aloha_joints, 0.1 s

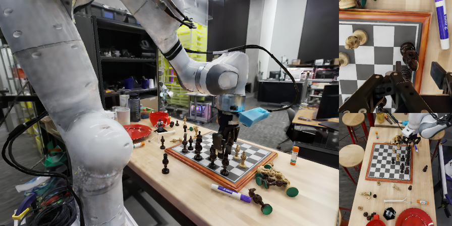R joints -3 -16 -12 -149 -2 133 -103, 403 -104 102, 0 0 -100, -100 -1 0, 43. Camera -103 -384 399, 64 73 -26, 75 -66 0
[-0.044, -0.280, -0.215, -2.596, -0.041, 2.319, -1.806, 0.51]

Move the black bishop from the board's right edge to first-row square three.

[-0.044, -0.252, -0.220, -2.592, -0.037, 2.347, -1.812, 0.51]
